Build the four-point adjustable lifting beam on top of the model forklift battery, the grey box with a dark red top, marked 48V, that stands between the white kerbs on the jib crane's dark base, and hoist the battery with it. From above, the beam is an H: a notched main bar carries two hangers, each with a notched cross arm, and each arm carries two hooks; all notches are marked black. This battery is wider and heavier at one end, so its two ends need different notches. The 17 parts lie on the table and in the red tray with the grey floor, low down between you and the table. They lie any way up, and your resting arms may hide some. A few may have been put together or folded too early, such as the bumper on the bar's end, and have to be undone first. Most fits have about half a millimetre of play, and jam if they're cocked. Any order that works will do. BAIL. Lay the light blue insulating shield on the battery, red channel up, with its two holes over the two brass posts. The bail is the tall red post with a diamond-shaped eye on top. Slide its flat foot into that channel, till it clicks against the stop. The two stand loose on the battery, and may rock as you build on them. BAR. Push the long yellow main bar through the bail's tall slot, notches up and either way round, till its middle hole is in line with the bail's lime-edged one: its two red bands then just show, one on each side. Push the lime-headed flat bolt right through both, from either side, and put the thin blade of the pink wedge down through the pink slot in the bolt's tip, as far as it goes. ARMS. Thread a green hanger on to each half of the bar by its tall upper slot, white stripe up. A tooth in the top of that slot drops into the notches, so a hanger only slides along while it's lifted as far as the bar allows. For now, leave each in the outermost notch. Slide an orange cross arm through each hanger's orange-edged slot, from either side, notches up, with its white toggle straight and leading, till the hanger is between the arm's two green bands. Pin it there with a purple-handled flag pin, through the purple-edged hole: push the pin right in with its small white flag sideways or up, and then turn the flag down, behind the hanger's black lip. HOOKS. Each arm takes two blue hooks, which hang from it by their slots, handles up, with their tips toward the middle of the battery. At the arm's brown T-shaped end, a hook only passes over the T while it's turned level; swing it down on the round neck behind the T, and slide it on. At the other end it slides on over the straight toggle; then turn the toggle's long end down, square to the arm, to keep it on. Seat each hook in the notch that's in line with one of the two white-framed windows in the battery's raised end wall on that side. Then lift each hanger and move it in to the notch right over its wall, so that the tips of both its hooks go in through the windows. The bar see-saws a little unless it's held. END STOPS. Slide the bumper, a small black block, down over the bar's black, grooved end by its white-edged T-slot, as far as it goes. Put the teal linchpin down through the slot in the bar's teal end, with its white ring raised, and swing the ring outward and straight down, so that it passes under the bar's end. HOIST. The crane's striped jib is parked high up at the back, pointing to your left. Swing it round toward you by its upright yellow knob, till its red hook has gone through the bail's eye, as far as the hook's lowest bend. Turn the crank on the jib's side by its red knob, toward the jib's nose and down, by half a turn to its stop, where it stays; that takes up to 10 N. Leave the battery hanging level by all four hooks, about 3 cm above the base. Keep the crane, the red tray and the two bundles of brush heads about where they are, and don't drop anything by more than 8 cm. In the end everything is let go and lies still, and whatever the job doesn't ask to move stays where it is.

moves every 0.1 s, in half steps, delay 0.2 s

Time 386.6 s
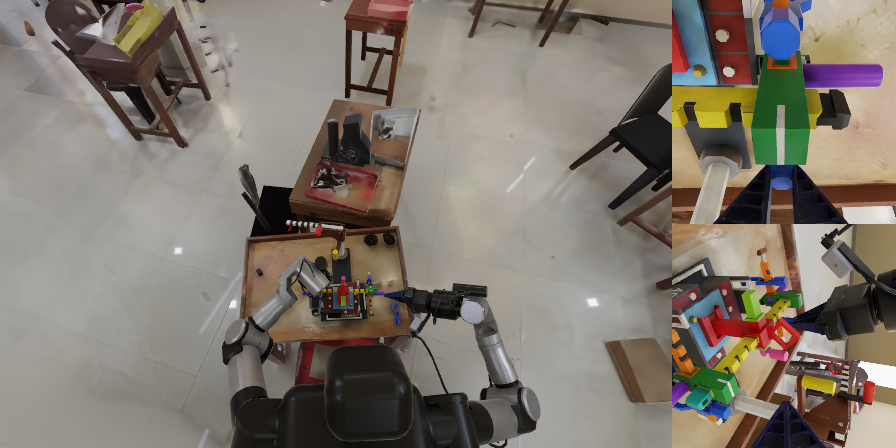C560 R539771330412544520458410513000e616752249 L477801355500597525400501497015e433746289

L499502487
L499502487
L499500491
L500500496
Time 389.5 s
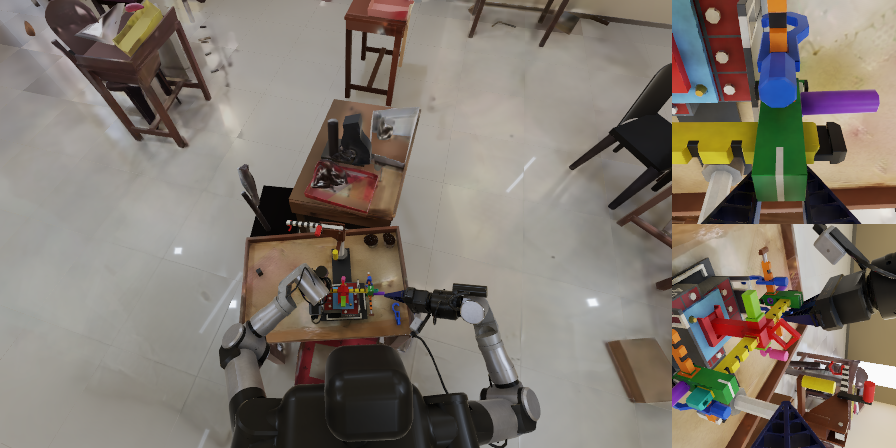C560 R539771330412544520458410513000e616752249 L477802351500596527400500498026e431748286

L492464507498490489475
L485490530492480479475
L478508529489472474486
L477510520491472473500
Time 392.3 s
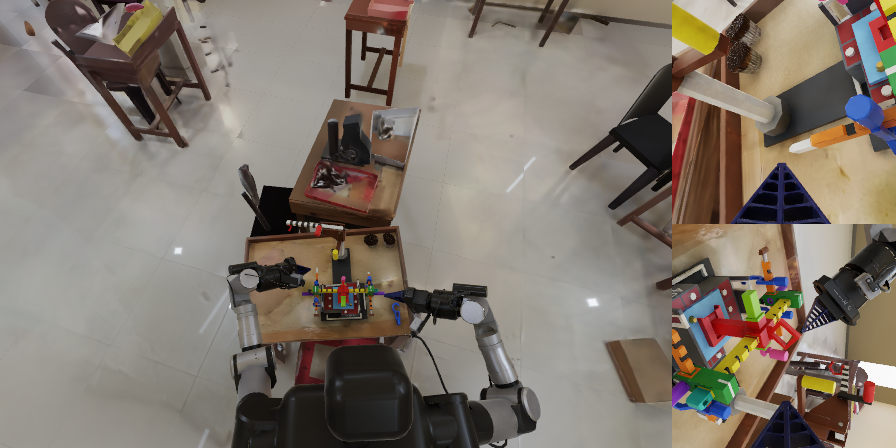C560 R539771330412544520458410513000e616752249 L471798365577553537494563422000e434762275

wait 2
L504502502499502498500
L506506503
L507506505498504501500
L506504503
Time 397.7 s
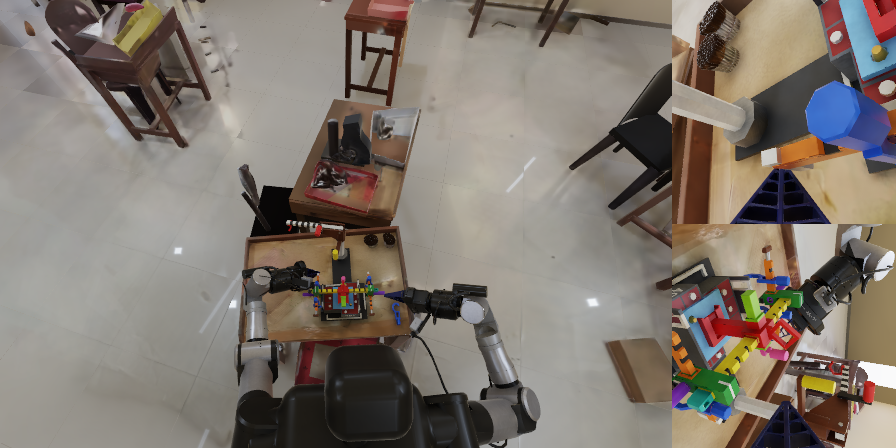C560 R539771330412544520458410513000e616752249 L479815368578552535494562422000e437759280

L503502489
L502502487
L500502484
L502502487
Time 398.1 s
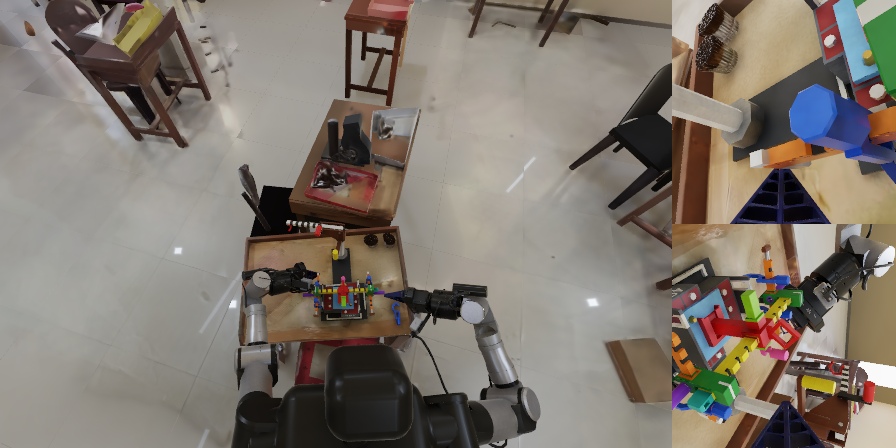C560 R539771330412544520458410513000e616752249 L479815366578552535494562422000e437761277

L504502491
L505502493
L503504494
L500500500500500500500
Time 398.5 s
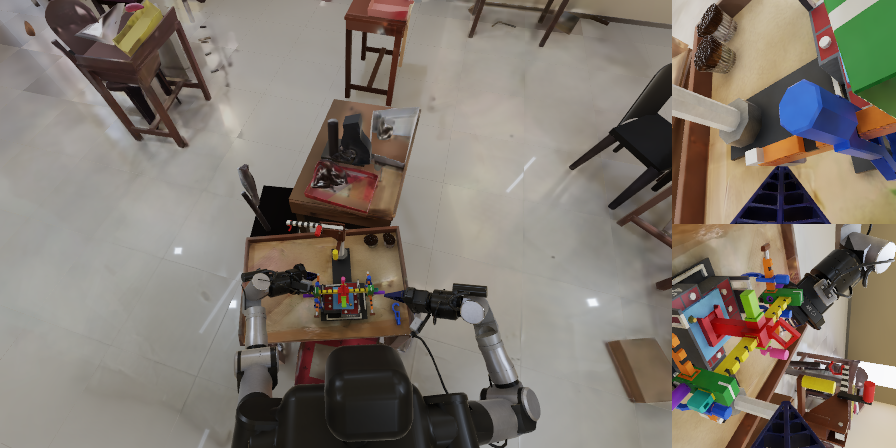C560 R539771330412544520458410513000e616752249 L479815365577552536494562422000e436762276

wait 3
L497498515
L493498532500502500500
L477484520
L462476499
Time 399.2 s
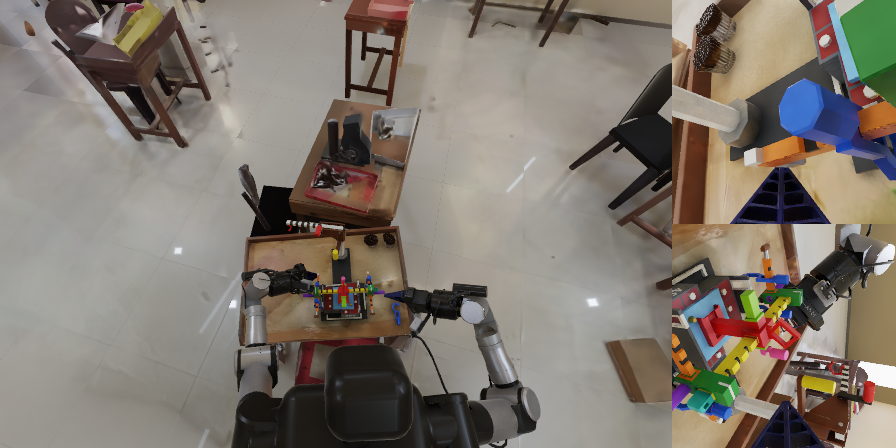C560 R539771330412544520458410513000e616752249 L479815367578552535493562422000e436761277

L455476487
L455474487
L473482493
L488494500
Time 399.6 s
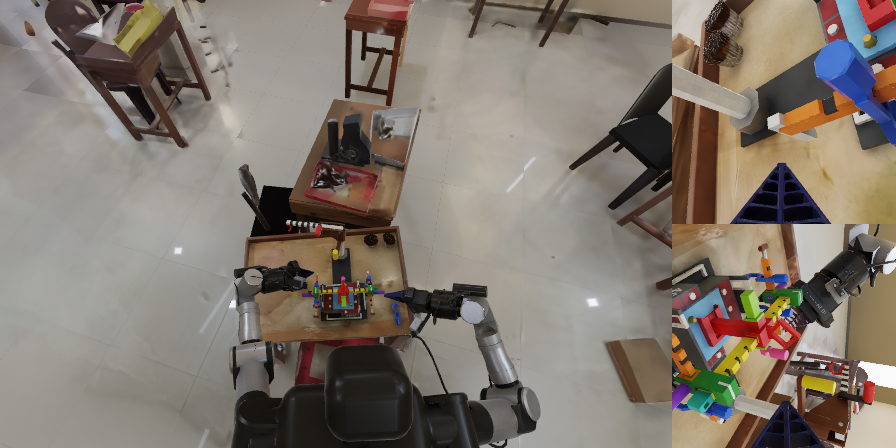C560 R539771330412544520458410513000e616752249 L472811367578552535493562422000e433758279

hold
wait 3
R509520495506502487535
R516542488511504475535
R520552482515504470525
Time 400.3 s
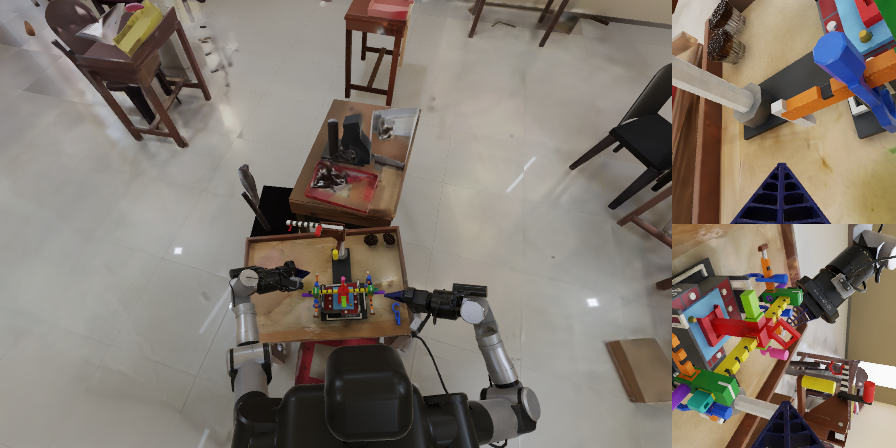C560 R539772330413545521456411512005e617752248 L470809366578552535493562422000e431759277

R519556480516502468506
R519556477514502469500
R519554477514504469500
R519556477514504469500
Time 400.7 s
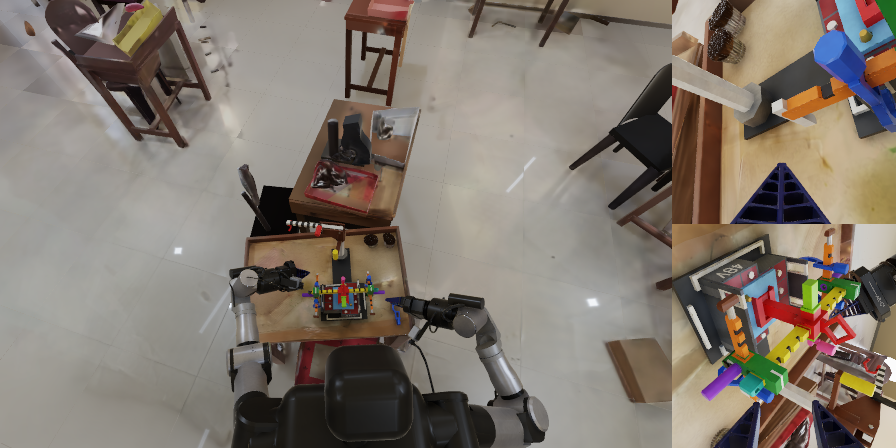C560 R544783328426561529438422505034e619750242 L470809366578552535493562422000e431759277

R517554477514502469500
R517556477514504469500
R514554476515504470500
R514554476515502470500
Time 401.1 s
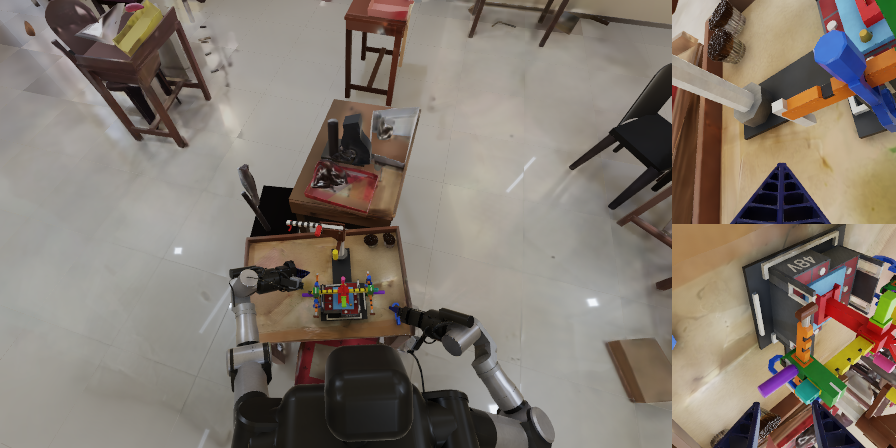C560 R549795324444573539421439499034e619750234 L470809366578552535493562422000e431759277

R515554478514504469500
R514554476513504470500
R513554474514504471500
R517556477513504470500
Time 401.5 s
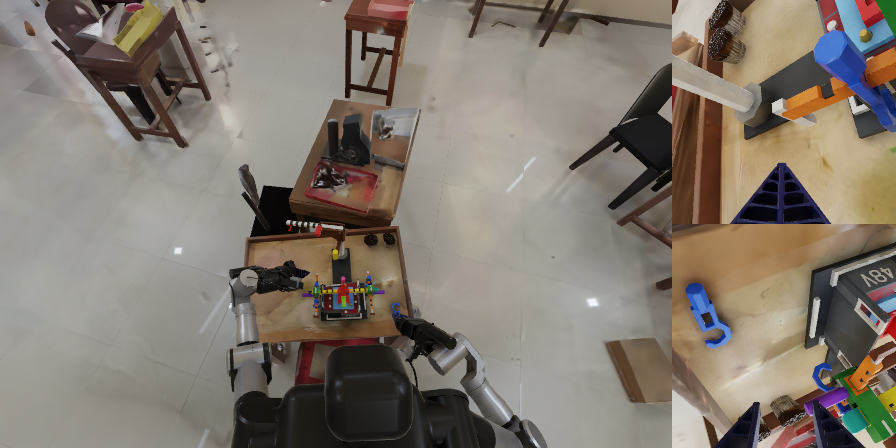C560 R554806321464578550408460496034e614754225 L470809366578552535493562422000e431759277

R512554477512502472500
R506536483507502484500
R504532484505502488500e460514467
R508528491507502484500
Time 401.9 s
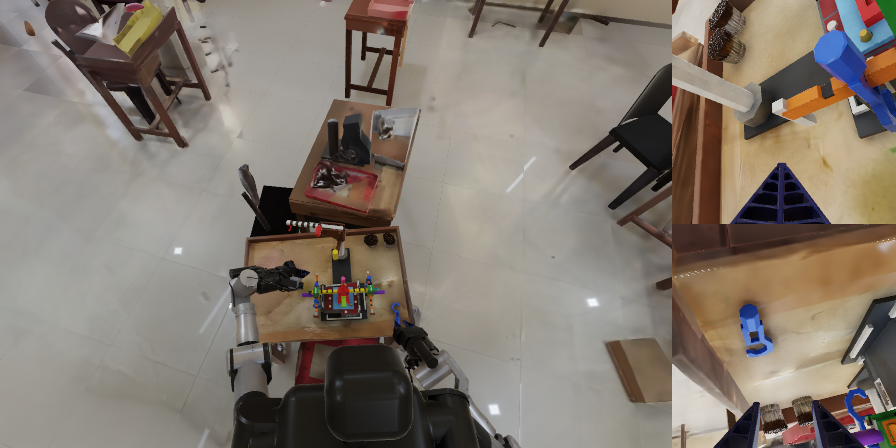C560 R557816317481579559402480496034e604760215 L470809366578552535493562422000e431759277

R506530487504502486500
R506524490505502488500
R503514494503500494500
R500514493500500496500
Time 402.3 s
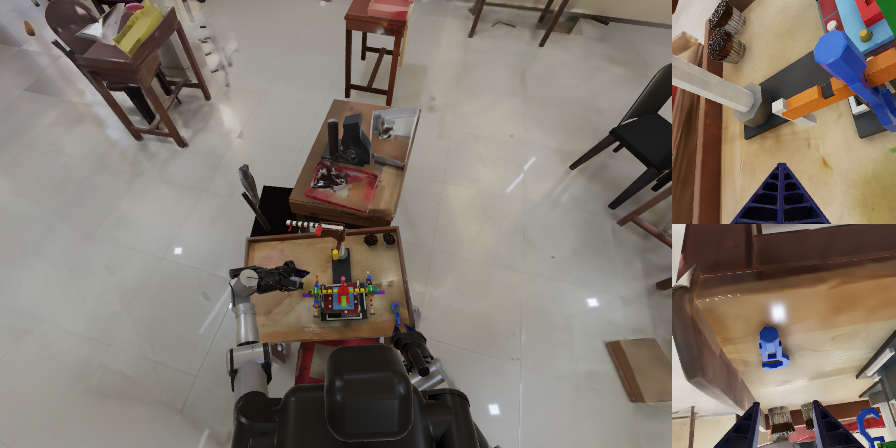C560 R559821316490577563401490497034e597762209 L470809366578552535493562422000e431759277

R504510495503500494500
R503514494503500494500
R503514494501500495500
R501512495501502495500
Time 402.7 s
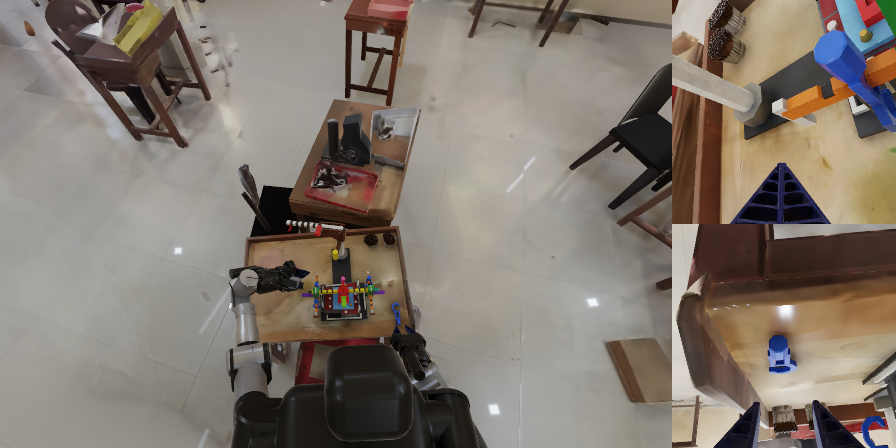C560 R560823315494576565400495497034e594762207 L470809366578552535493562422000e431759277

R501512495503502494500
R500510496
R500506496
hold
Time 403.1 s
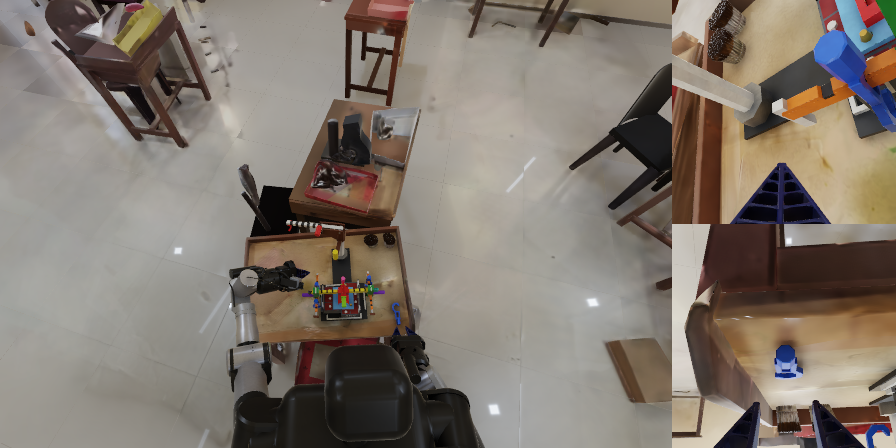C560 R561825314498575566400499498034e591763205 L470809366578552535493562422000e431759277

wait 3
R499514510497498499500
R498526520495498499500
R500528523
R499526522
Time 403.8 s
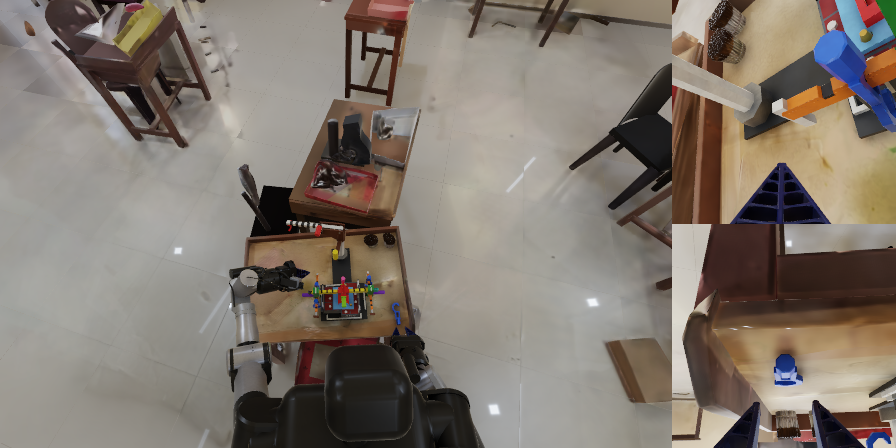C560 R560827315498576565400499497034e590764206 L470809366578552535493562422000e431759277

R498522517497500499500
R499512510
R498508508
R498510508
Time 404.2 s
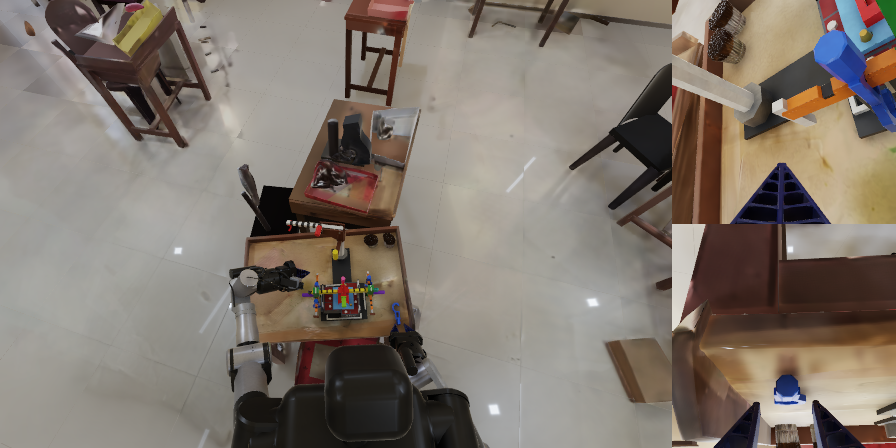C560 R560832319498577564400500497034e590767211 L470809366578552535493562422000e431759277

R499510510
R500510507
R499506505
R500506507
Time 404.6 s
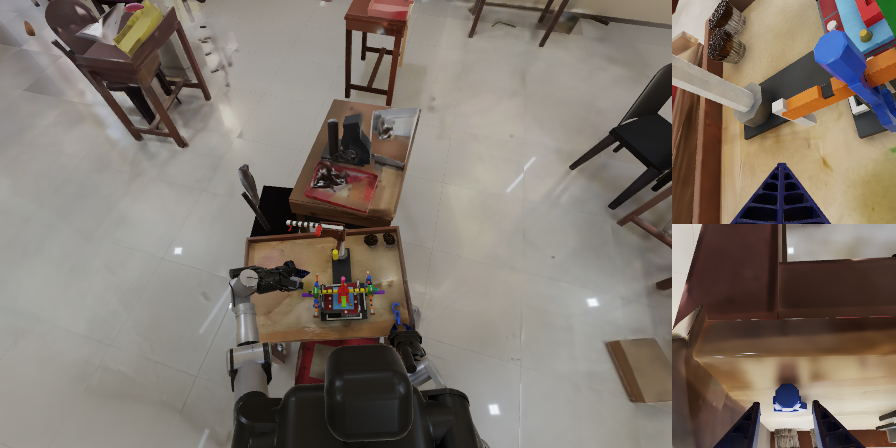C560 R560834320498577564400501497034e590768212 L470809366578552535493562422000e431759277

R499506510
R500506507
R500502504501500502466
R501500502500500500466
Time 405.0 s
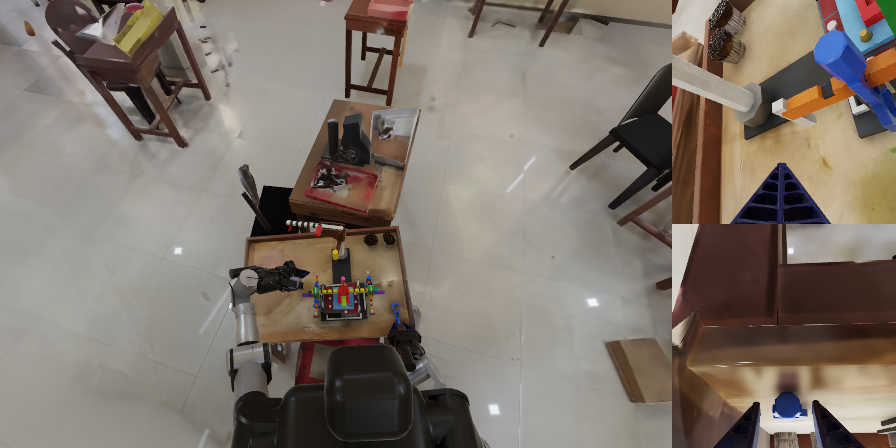C560 R560835321498577564400501497034e589768214 L470809366578552535493562422000e431759277

R501500502500500500480
R501500502500500500487
R501500502500500500487
R501500502500500500487
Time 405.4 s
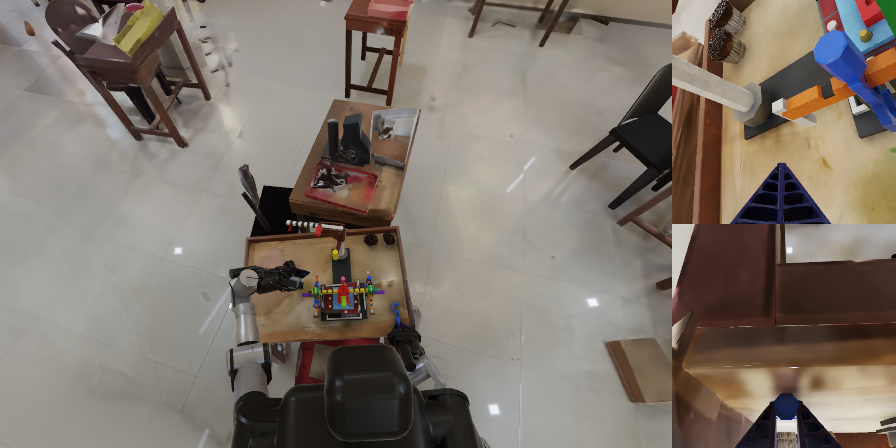C560 R560836322498577564400500497014e589768214 L470809366578552535493562422000e431759277

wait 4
R502486499
R502470499
R498450501
R498440501
R498460501
R498486501e493502495
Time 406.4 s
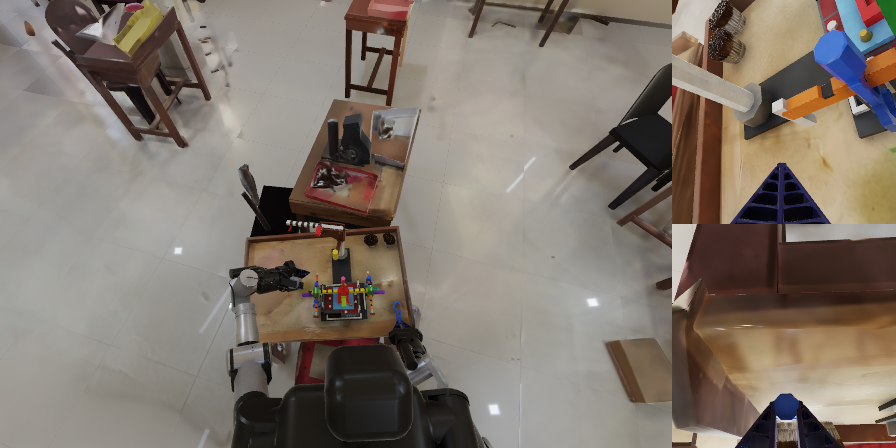C560 R560829321498577563400500497014e591768214 L470809366578552535493562422000e431759277

Re490502494
hold
hold
hold
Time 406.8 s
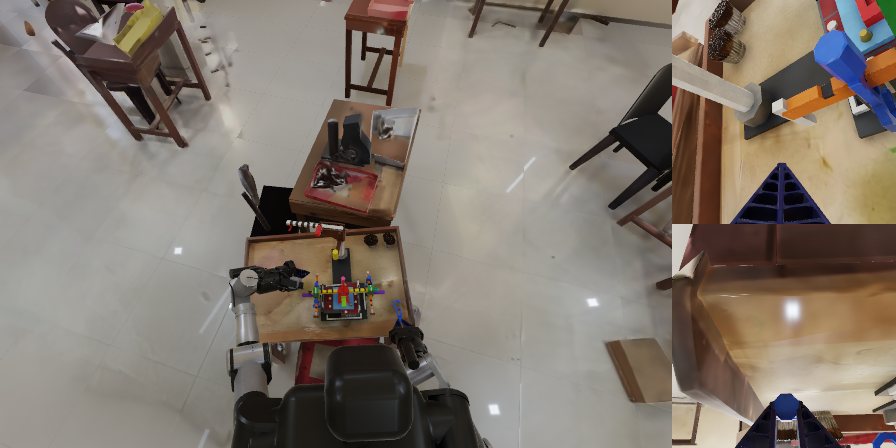C560 R560826322498577564400500497014e591767213 L470809366578552535493562422000e431758277

Le473490497
Le446476494
L497516490496502505500e439466498
L497518490496502505500e442456503
L476514502500496507500e441442511
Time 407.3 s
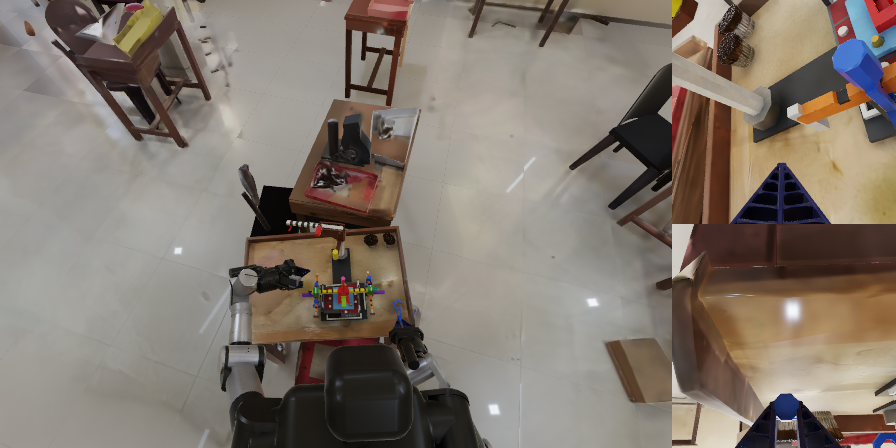C560 R560826322498577564400500497014e591767213 L471807367579550535494563423000e425756277

L455516510499490510500e439430514
L450514513499488510500e440414523
L445516513498488508500e446398534
L437522511496486509500e455386542
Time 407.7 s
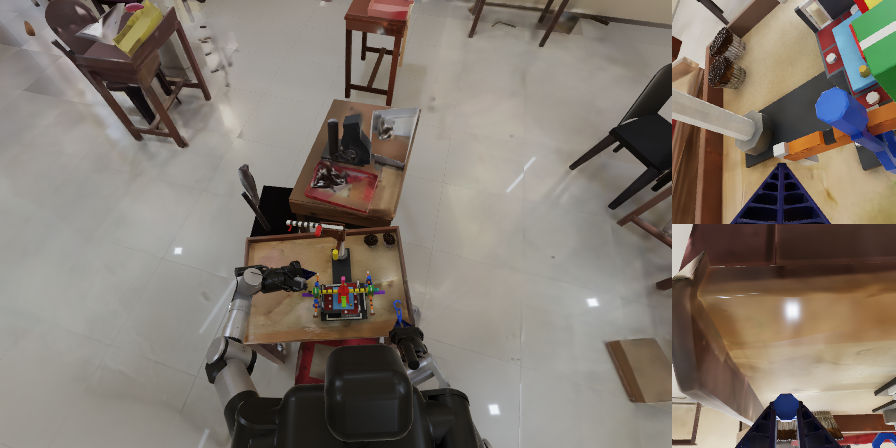C560 R560826322498577564400500497014e591767213 L477807365582549531491563423000e420750279

L428530511494482510500e459394537
L416538511491478512500e462406531
L408546512490476515500e466416524
L400550511490474515500e466426517
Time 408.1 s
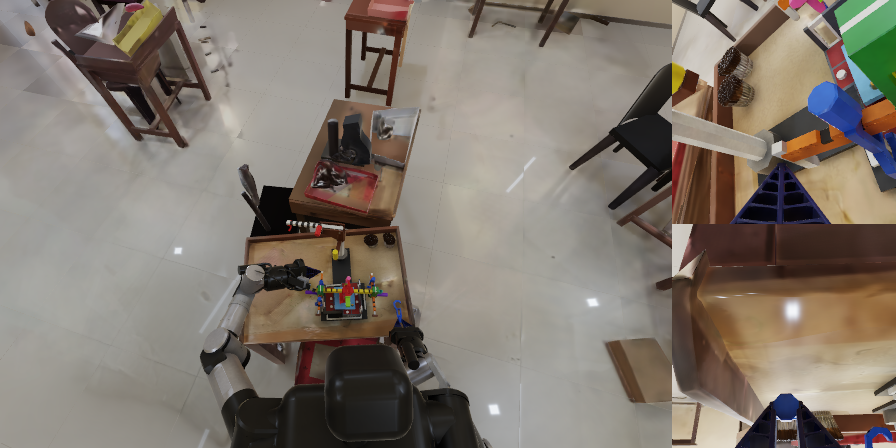C560 R560826322498577564400500497014e591767213 L481803365584546528489566426000e418744282

L396552512488474516500e468436512
L394554513488474516500e470446508
L392552514489474518500e471456503
L394550513491474517500
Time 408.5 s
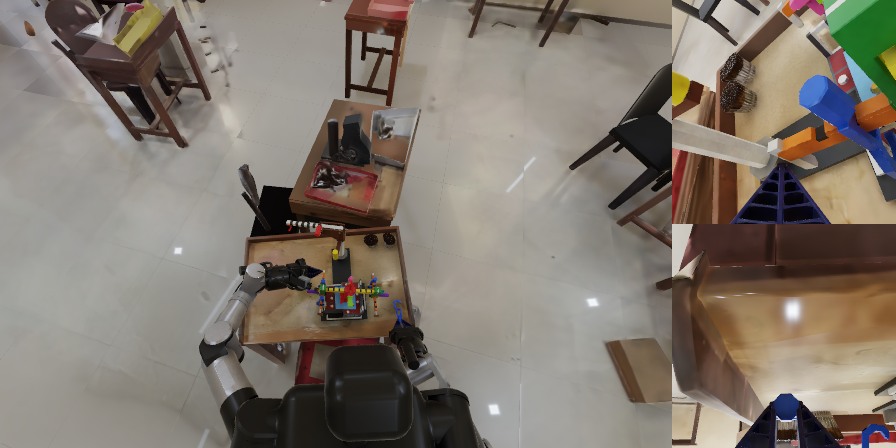C560 R560826322498577564400500497014e591767213 L483803365585545528489566426000e418740284

L400544514493476516500
L412532516493478511500e478478494
L417530516493478511500e479478496
L415530517494478513500
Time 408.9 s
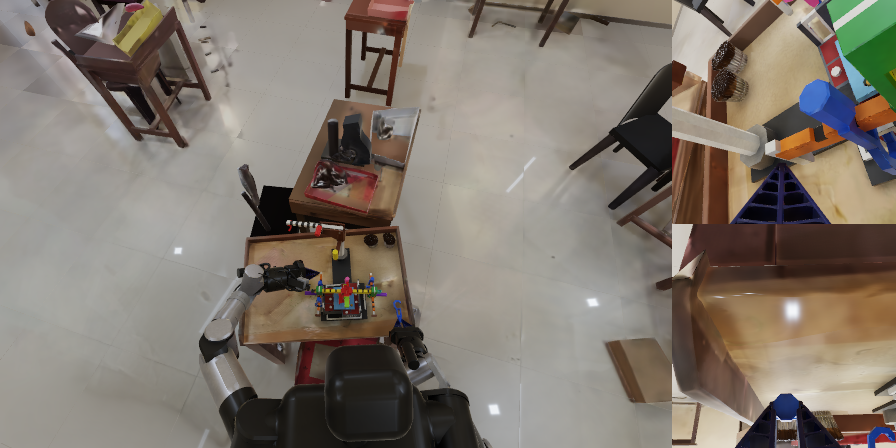C560 R560826322498577564400500497014e591767213 L480806364583548529489565425000e417737285

L413530518493478511500
L413530518493478511500
L413530518494478510500
L413530518494478510500
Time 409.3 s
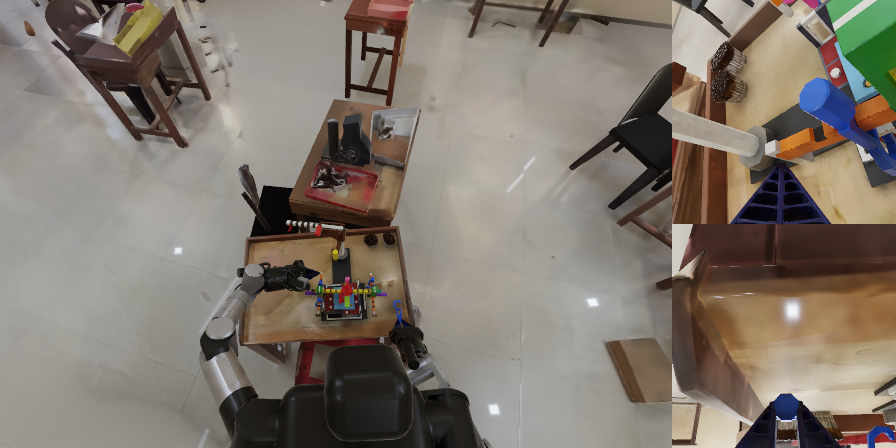C560 R560826322498577564400500497014e591767213 L480806364583548528489564424000e417736286

L413530518494476510500
L415530517494476510500
L415530517493478511500
L415530517493478511500
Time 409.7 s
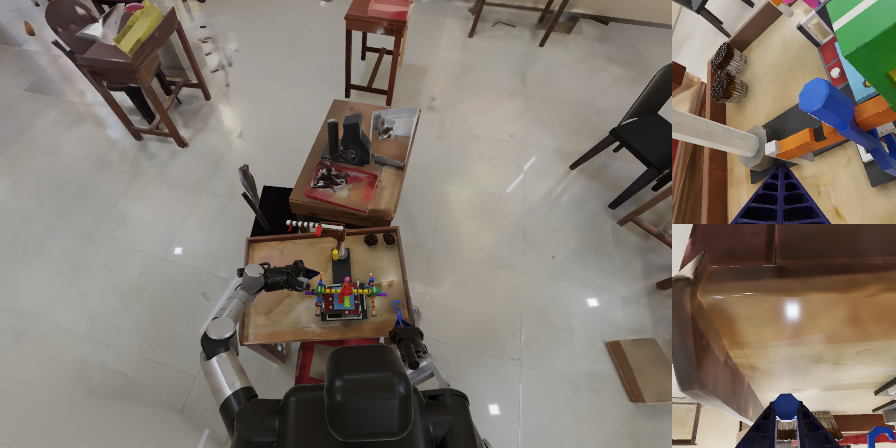C560 R560826322498577564400500497014e591767213 L480806364583548528489565425000e417737286

L413530518495478512500
L415530517495478512500
L415530517493478511500
L413530518493476511500
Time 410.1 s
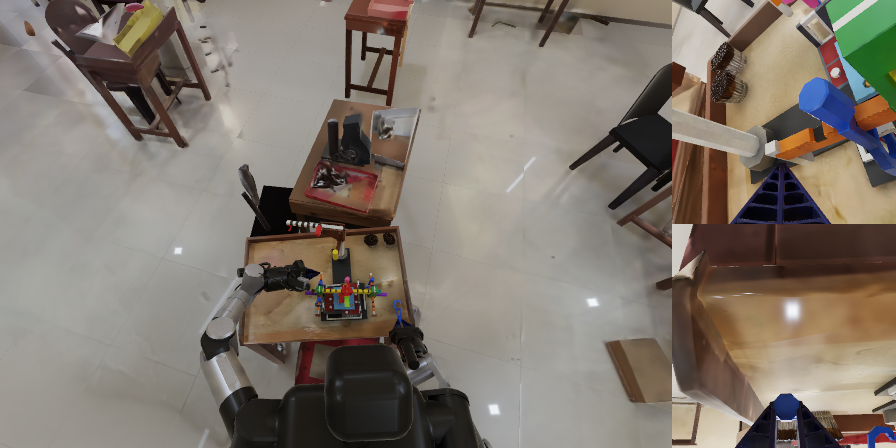C560 R560826322498577564400500497014e591767213 L480806364583548528488565425000e417736286

L413528518494478510500
L415528517494478510500
L413530518493476511500
L413530518493476511500
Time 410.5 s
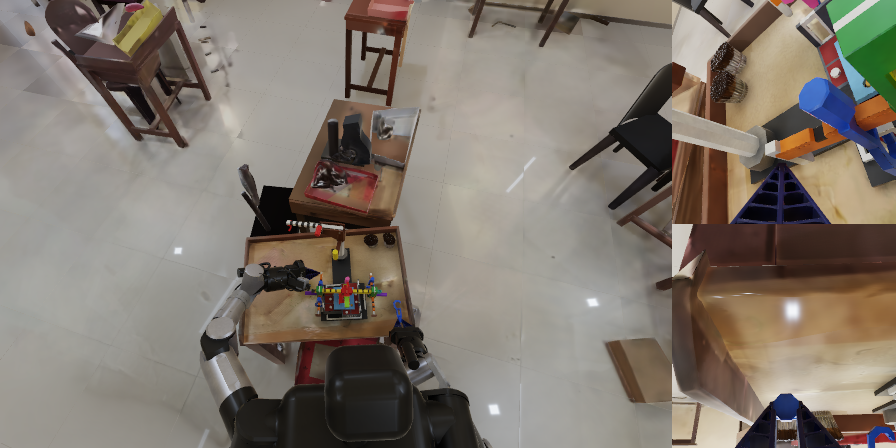C560 R560826322498577564400500497014e591767213 L480806364583548528488565425000e417736286

R508480498496494498490 L420508509493476508500
R517460497493488495490 L429484504492476507500
R517456502493482492490 L436468498490476503500
R507466500493478492490 L441464497487476501500
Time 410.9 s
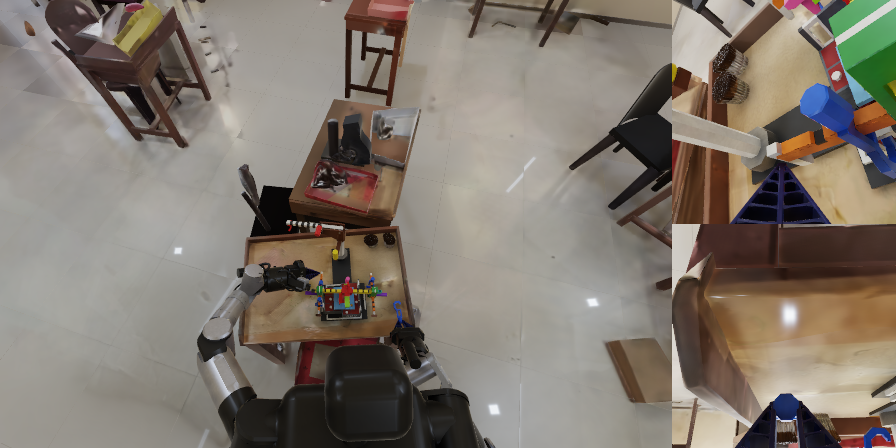C560 R561824321497579561400501494014e594766214 L481803363583548528489564424000e415734285

R504480500494482494490 L429484502488474503500e448470465
R501490497495482496490 L435494496487470501500e446482455
R498498492493476495490 L444494484483466494500
R497498495494478494490 L453498479481470495500
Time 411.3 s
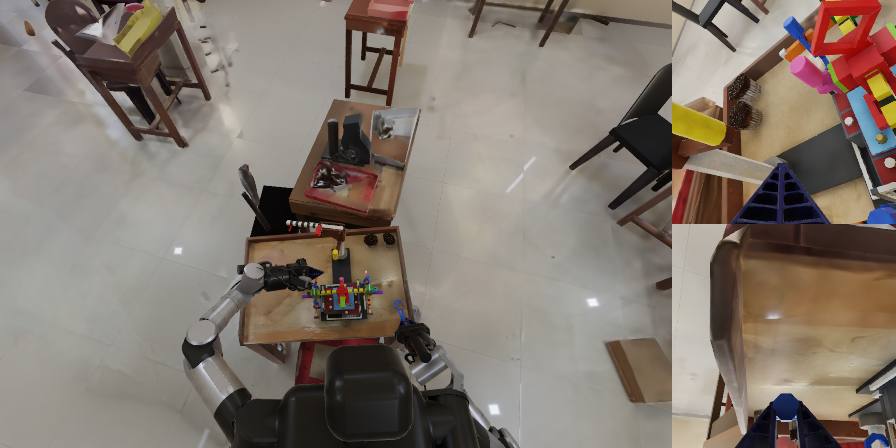C560 R562818320492582557402504480014e604762220 L485790359586544527492563423000e408728282

R495500496494478494490e526482524 L455516470477470492500
R490506490493474495490 L458526464475468489500
R494506494494476494490 L457540465474468492500e460508442
R492510491495478496490 L458550464475466493500e462518439
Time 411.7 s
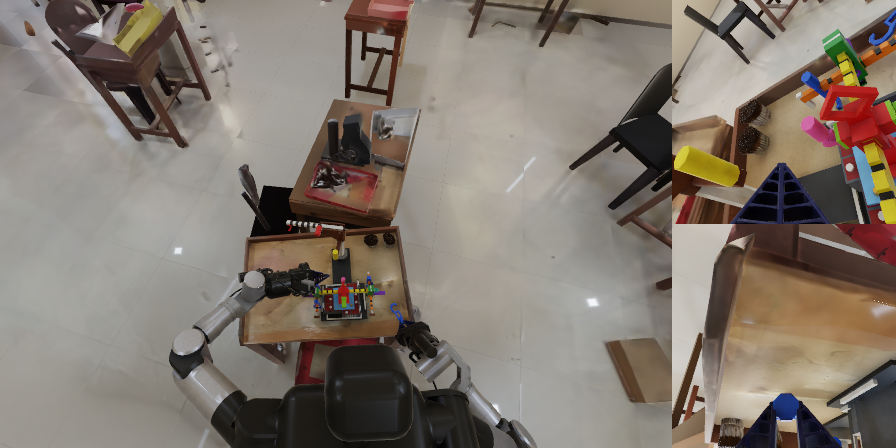C560 R561818318485585550407506463014e611757225 L492781351589535528502560420000e402728276

R488512486495476499490 L463556456473466490500
R488514486495474499490 L469564446471470489500
R488512491497474499490 L471570445469470490500
R487514489497476499490 L475578441465470492500
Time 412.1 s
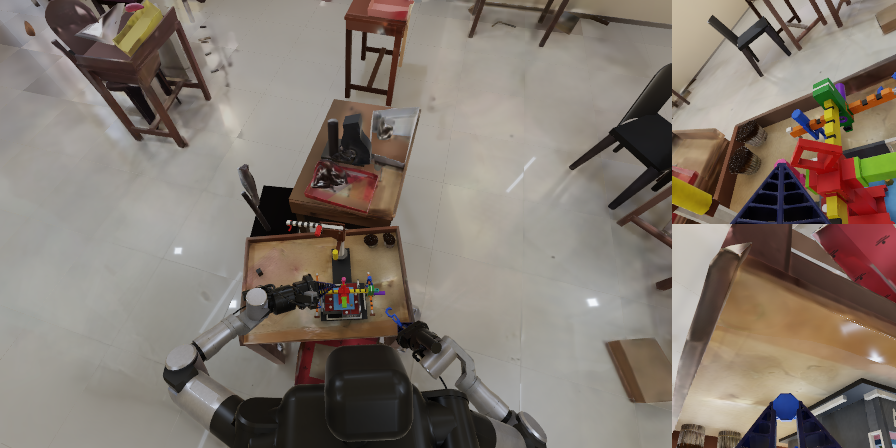C560 R558820316479587544416506447014e616752229 L497779341591525533515555418000e398735266

R488514486497476499490 L477586437464472493500
R487512485498474501490 L480590433464476493500e495540422
R488512486500474500490 L482596429461476492500e499542418
R488514486500476500490e508488514 L487592429461476492500
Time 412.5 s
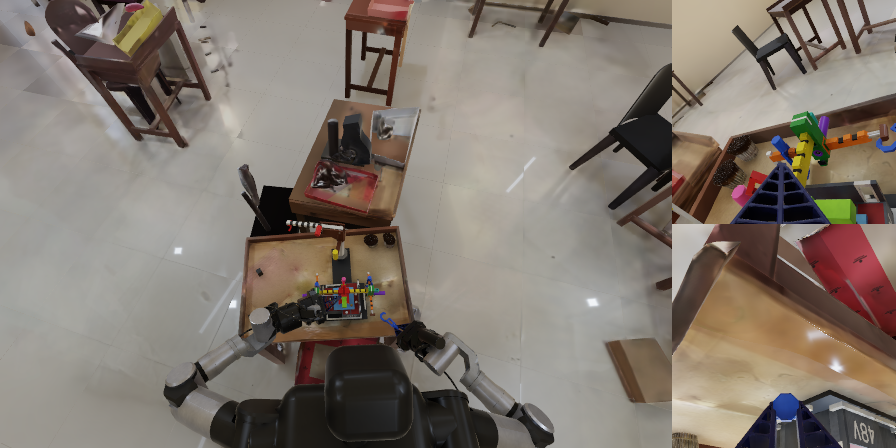C560 R555822313471588538427505432014e620748234 L503780330591514540529547417000e398745255

R488512486501476502490 L496596424459480493500
R488510486502476503490 L501600418458484492500
R488510486502476503490 L504602415458486492500
R488510486504476502490 L510610418457486493500
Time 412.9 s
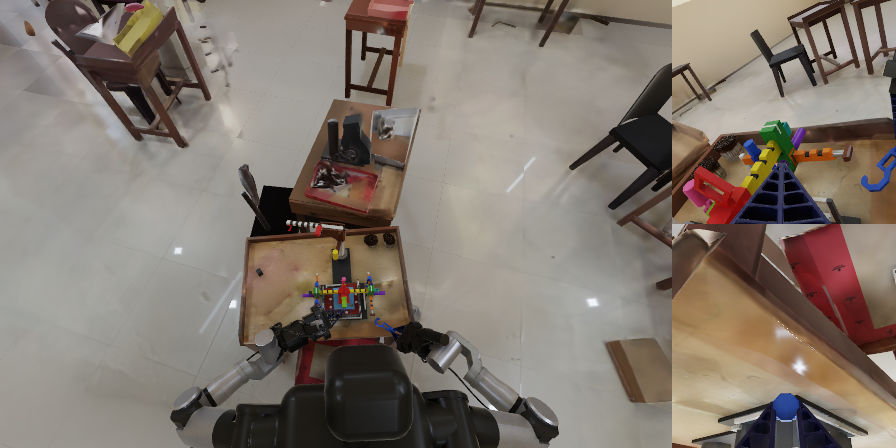C560 R552824310463587533441505419014e622744237 L506784320588506547542536417000e402756240

R489508488505476504490 L517616421456488491500
R489506488505478504490 L520620422456490491500
R490504487508474507490 L508602438462494499500
R484502484512468509490 L497582451468500505500
